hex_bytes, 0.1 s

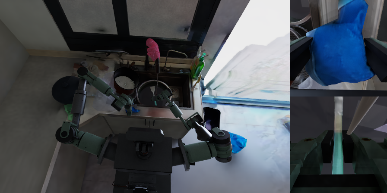R 110 1396 739, -7 90 43, 99 -1 16, 13. L -105 1178 536, 3 98 22, -11 22 -97, 66. Camera 1439, 1 88 48, 100 -1 0

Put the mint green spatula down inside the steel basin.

807801804800800800E90800800800800800800361
